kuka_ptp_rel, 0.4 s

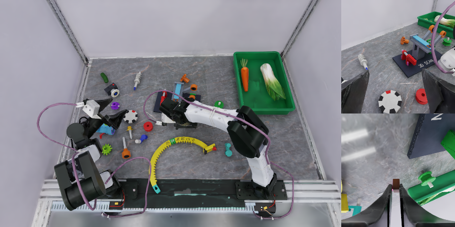R joints 53 118 89 -56 24 -35, 293 -50 63, 36 -18 -92, 93 -2 37, 10. L joints 27 70 14 76 65 -17, 298 277 206, 76 -63 15, -64 -77 0, 81. Camera -149 24 948, 48 4 -88, 1 -100 -4

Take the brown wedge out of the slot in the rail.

R: PTP_REL {A1 -0.95, A2 3.88, A3 1.50, A4 -5.79, A5 -4.93, A6 -9.84}
R: GRIP(3.8)
